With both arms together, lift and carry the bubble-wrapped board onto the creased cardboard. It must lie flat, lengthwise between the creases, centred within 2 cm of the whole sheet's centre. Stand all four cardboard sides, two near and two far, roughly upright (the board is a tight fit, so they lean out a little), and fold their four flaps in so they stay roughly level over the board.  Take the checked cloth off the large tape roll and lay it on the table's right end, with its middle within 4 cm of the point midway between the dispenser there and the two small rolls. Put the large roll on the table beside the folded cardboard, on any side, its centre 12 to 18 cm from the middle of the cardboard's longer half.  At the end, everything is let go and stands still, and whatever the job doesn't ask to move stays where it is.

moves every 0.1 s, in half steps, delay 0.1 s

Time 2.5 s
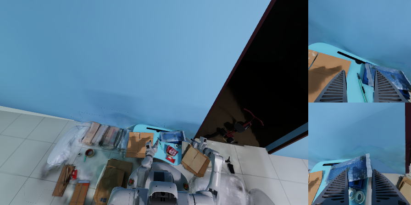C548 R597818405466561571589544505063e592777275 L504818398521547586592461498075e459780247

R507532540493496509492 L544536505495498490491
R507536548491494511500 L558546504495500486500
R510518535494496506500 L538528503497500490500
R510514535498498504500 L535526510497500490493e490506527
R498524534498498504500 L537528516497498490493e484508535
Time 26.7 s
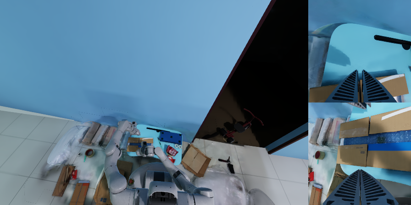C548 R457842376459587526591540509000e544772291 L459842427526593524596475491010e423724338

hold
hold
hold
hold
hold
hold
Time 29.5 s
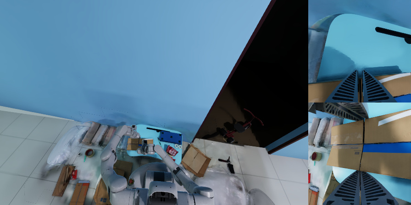C548 R457850382458587525591541510000e545769297 L459847420526593526596475492010e415730332

R501494510 L499506486e498492502
R500494506 L499506492e503490508
R502492506 L498502496
R502488494 L501500508
R503490482 L503498516
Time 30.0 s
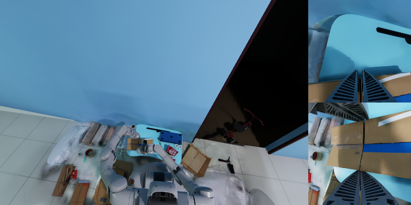C548 R457849382458587525591541511000e545769298 L459847420526593526597475492010e415728332

R503470480 L503470518
R503450482 L503444518
R499444488 L503438512
R495450490 L498446504
R498472494 L496470500
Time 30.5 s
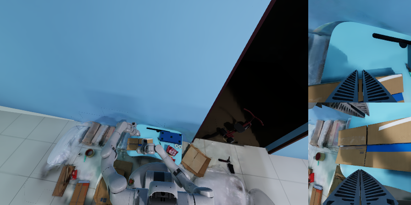C548 R458840380458587526591541510000e545771295 L460839423526593525596475492010e416725335

R499492492e483498491 L496490500e498486502
R482500475494496500500e506502502 Le500488504
R493502488e527506512 L499492508
R508502503e525506510 L500494506
R506500502e518506507
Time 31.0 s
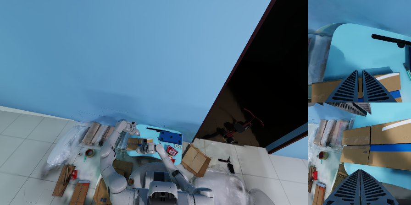C548 R457837379456587525590542511000e540770293 L459836422526593525597475492010e415722334

Re518506507
R500500494e520506507
R500500496e520506507
Re520506507
Re520506507
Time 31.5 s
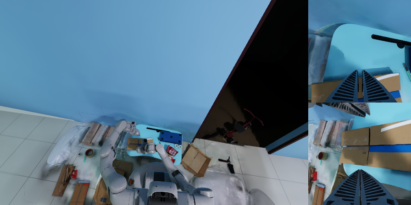C548 R457837379457587525590542511000e540770292 L459836423526593525597475492010e415723334

Re520506507
R514496505504502502514e474498476 L512496495
R529490512508504505506e494512468 L521492489502502500500
R532484506509502515508 L533488478506506502500
R557486518515504519500 L536488470506508504500
R565492520515504515500 L534492470504506502500
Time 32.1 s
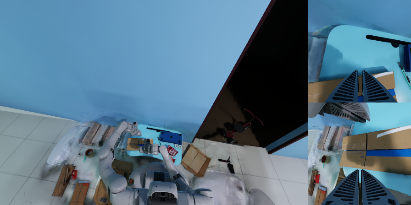C548 R463833382451582532587547513006e542773287 L464833420526593527596476488010e412724332

R571496513513504513506 L534494470504506502505
R575492515513506517506 L538492469506506502505
R575494513513506515500 L540492469506506502500e483502485
R575496507511504515507 L538492467506506502505e485500487
R577492507509504517507 L538486473508506503505
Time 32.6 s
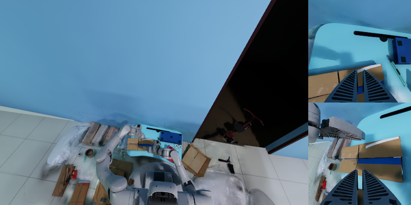C548 R479830385441569542580558517014e560780278 L475830413527591530596478482015e408727327

R577496507509506515500 L538488473506506502500
R574496501507506514507 L542492469506506502505
R578494499505504516507 L540492467506506502504
R572494497505504516500 L542494467506506502500
R572498495503504514507 L540494469506506502505
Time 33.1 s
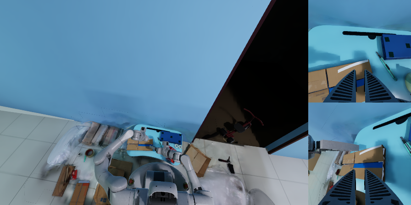C548 R495827386434558548572567518023e575782270 L484827407527590534595480476021e406729325

R574496493501506514507 L544494467506508502505e500498500
R574496495499506512500 L540496469506506502500e500494504
R572500491495506512507 L539488477508506501505
R573498489493506513507 L540488475508506501505
R569500487493506511500 L540494471506506504500
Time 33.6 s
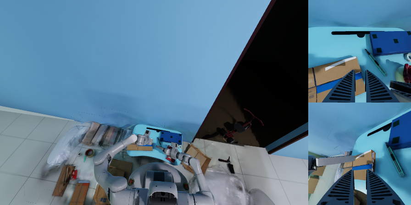C548 R512824385429549551563576516032e586780263 L494825400529588538594483469027e406729324

R569502485491506511507 L544498469506506502500
R571502483489508511507 L548496469506508502500e511500511
R569502483489508509500 L544498467506508502500e511496513
R567502481487508509507 L543488481508506501508
R571502481485508509506 L545490479508506501508
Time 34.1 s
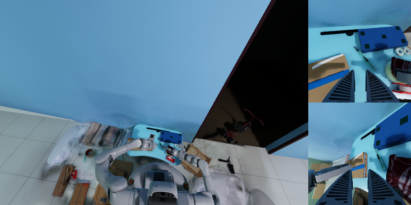C548 R530823382428546552556583505043e593778260 L506825391529586541592487462030e409731326

R569506481484508507500 L544496473506506502500
R569508481482508501500 L546500469506506502505
R573510479482508499500 L547492479510506501500
R569508479484508497500e549474491 L545480491512506501500
R569512477482508495500e559466488 L548480493512506501500
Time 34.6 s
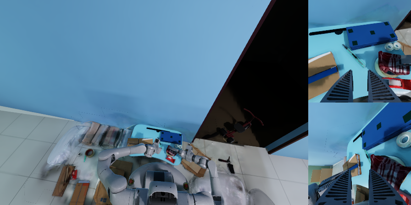C548 R546823378429549550552585491046e598776259 L515827383530585542590490457039e413729331

R579518479479508491500 L550482495512506499500
R575518481481506491500 L550480497512506499500
R543510489490502495500 L530488498506504500500e538462530
R531514490492502495500e534476496 L530486506506504500508
R531516490490504495500e536472494 L532498500506504500508
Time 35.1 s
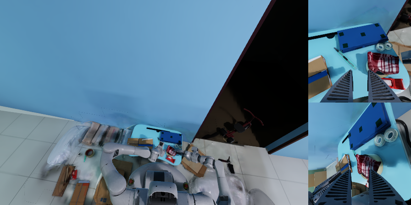C548 R560826373433559545555580476046e609769258 L526825379532583547587494452041e424719341

R540520491487506493500 L527508490504504502500
R532518492490504495500 L522506495504504502500e539482519
R524516494492504497500 L520500501
R518508499496504498500 L518496503
R512506501496502498500e516486499 L512502499502500500500
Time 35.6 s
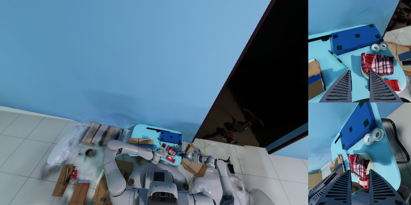C548 R566829370436565541557576468046e615765258 L531827377533581548586496449046e431716344

R510508501496502498500e516486499 L508506499502500502500e525486510
R514510503498504496500 L508506497e529480512
R511506507498504498500 L514496505504502500500
R508508501 L512500503
R508508501496502498500 L508504501
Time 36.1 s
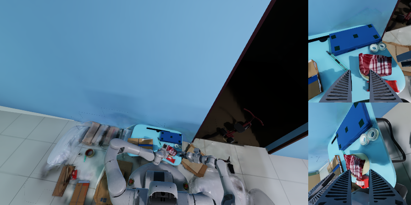C548 R567832369438567540557574464046e616763258 L533827377533581549586497448046e436714346

R506502504 L506504500e518484507
R505498508 L504502500e516484507
R505498508 L504494506
R505498508 L502496504
R504498506
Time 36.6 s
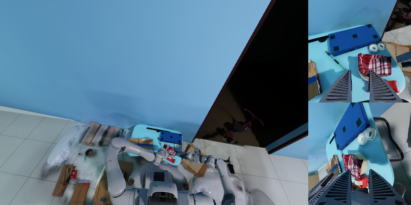C548 R568833368438569539558573463046e617763258 L534828376533581549585497448046e438713346

R502498504
hold
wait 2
R492508507
R483516511502504500500
R469526516
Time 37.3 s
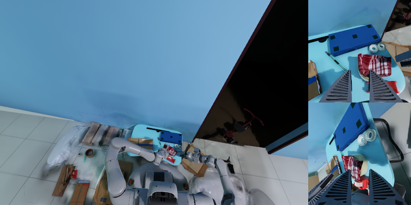C548 R568833369439569539558573463046e616763259 L534828377533581549585497448046e438713346

R459534517500506502500
R461526521
R467516522
R477498518
R483486513
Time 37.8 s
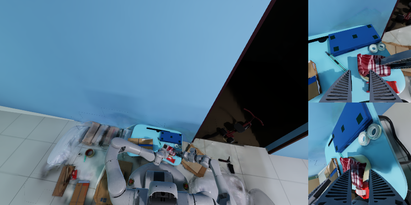C548 R560839374440568542556573461046e611768260 L534828377533581549585497448046e438713346

R488482507500500500491
R492486503500498500491
R496492498500498500475
R498496498500500500481
R496498496500500500481
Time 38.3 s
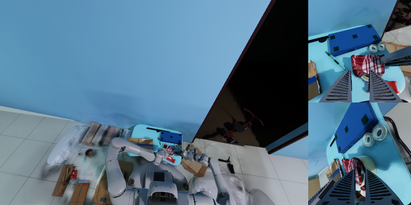C548 R558836376440568542556573461020e611768261 L534828377533581549585497448046e438713346

R498502494498500500492
R498502494498500500491
R500500496
R500474496
R502446498500502500500
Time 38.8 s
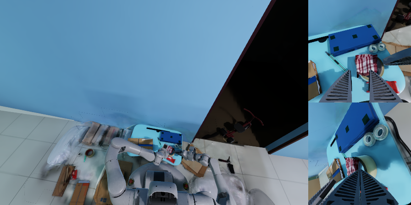C548 R558836376440568542556573461000e611768261 L534828377533581549585497448046e438713346

R508426501500510498500
R510418499498516498500
R514416497498520500500
R516418497498520500500
R514438497498516500500
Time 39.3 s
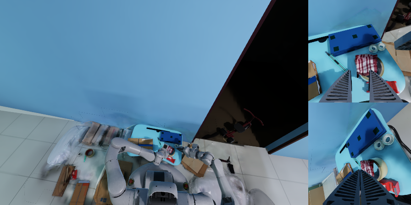C548 R561814378446568550551574455000e615764254 L534828377533581549585497448046e438713346

R510456497498512500500e533466480
R504480496e529468488
R504498494
R500502496
hold
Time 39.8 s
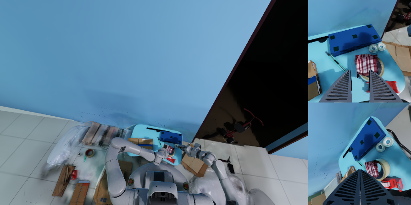C548 R563806378450568553547573451000e619760251 L534828377533581549585497448046e438713346

hold
R490512499496498494514 L498494496
R482524499491496489510 L495488492
R470536504485492481530e536466562 L491480489
R465544510480490475522e536462592 L487474487e502462504
R475542522480490471534 L489478491e511458507
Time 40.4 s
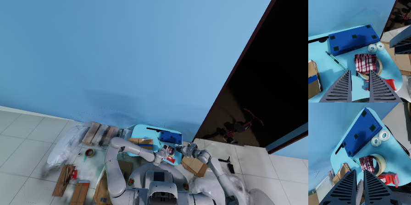C548 R558813376452575545553566447019e621758255 L534826375533581549585497448046e437712346

R478526534486492475524 L500478500
R484506537493496484513e497490580 L504488500
R488506535497496490516e508476566 Le518476505
R498512530497498488515 Le524470506
R496512528497498490509 L504492504
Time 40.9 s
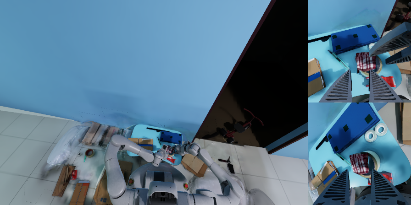C548 R551825376463588529567547442058e622755275 L532824373532581549585497448046e439705348

R496508526497498492500 L504494502
R495506520 Le522476503
R499496518 Le530466504
R499504508e509480517 L504492506
R498510506e513474519
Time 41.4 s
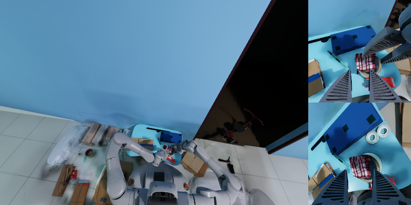C548 R549829379467591526570542442066e622753283 L532823373533581549585497448046e444699348

R503498518
R501498516502500498500 Le536464502
R499506508 Le542458501
R496508506e505482518 L507490508
R498506504e511474517
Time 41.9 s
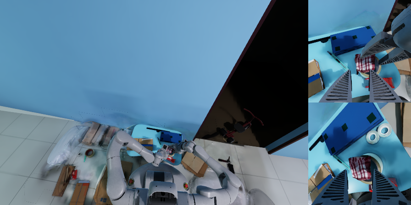C548 R548832380468591525570541442066e623751285 L533823374533581549585497448046e448695349

R507488518 L494504498e524478498
R503488514 L494504500e524478498
R498496502 L502496504
hold
hold
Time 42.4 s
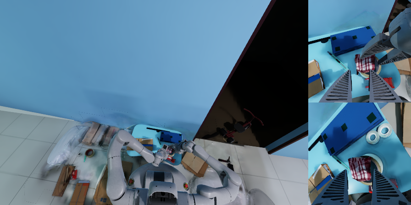C548 R548832381468591526570541442066e624748287 L533823373533581549585497448046e451693349

hold
hold
hold
hold
hold
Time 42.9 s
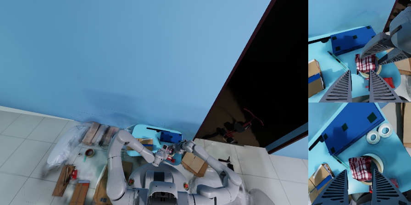C548 R548832381468591526571541442066e624748287 L532823373533581549585497448046e451692349

R498504500
R496508498
R494514500
R492522501e499494510
R492528503e499494512
R499516518
R499518516
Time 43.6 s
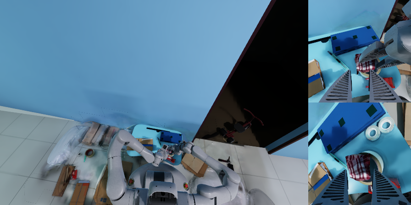C548 R546837380468591525571541442066e624748288 L532823373533581549585497448046e451692349

R495520508
R494516506
R494514504e501492512
R496506502502500504500e510484501
R505490512509502507500
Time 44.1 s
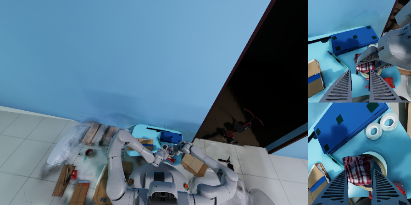C548 R544841381468591525570541442066e623748289 L532823373533581549585497448046e451692349

R507488508513502511500
R506494498513500515500
R508496493513500517496
R507496489513498517500
R507496487513498515491
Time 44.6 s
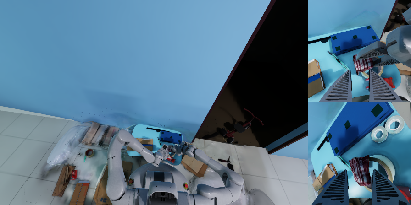C548 R545837383457583536563556447064e628744283 L532823373533581549585497448046e451692349

R509496487513500515494
R511498487509500511486
R511504485504498506489
R509506489502498502481
R509508489500500500487
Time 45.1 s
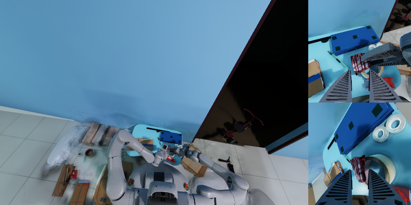C548 R546835382448574543557567453040e631741276 L532823373533581549585497448046e451692349

R509508489500500500480
R509506489500500500488
R507508489500500500485
R505510490500498500492
R503510490500498500490e497510490
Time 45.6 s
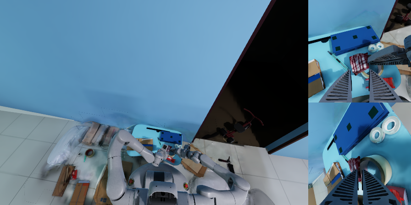C548 R548836381448574543557567453006e632740274 L532823373533581549585497448046e451692349

R503510490e495512490
R501510484
R499500486
R500486494
R500484496
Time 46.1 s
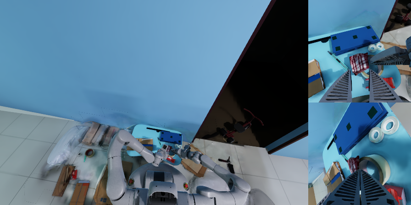C548 R549836380448574543557567453000e632741273 L532823373533581549585497448046e451692349

R502492498
R502496500
hold
hold
R502486500500498498514 L486496501
R504474498502494496506 L470494502
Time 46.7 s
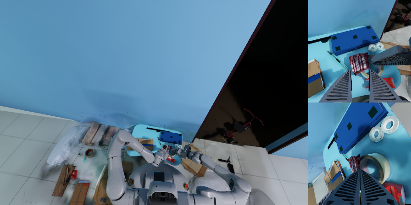C548 R549834379448574543557567453001e633740272 L532823373533581549585497448046e451692348

R506456496506488496508 L448490507
R510444493506484494500 L434486508e459462491
R510460495506488496500 L453488509e481464491
R506472500508486493508 L459484515
R502474498509478491508 L441490512
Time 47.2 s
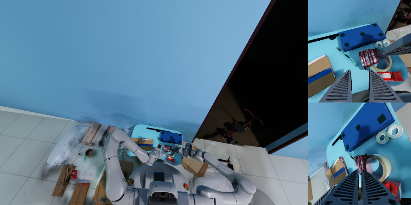C548 R550825378447575541564566461009e635735272 L519822374533581549585497448046e444686347

R502478502508482493505 L453492509
R504486506507480491510e495514508 L453492509
R500488506511474489509e491522515 L440496508
R495508486503480492505 L452496507
R491508491503480492509 L470494508
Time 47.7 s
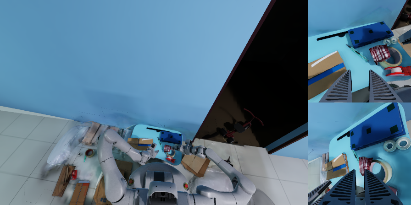C548 R551819380446575538574564478022e634735275 L507822375533581549585497448046e434683344

R494498504511472489509 L474498504
R493492511513468489514 L482500501
R491492511513468489510 L496498500
R489494513513466487513
R487496511513466487509e475528540
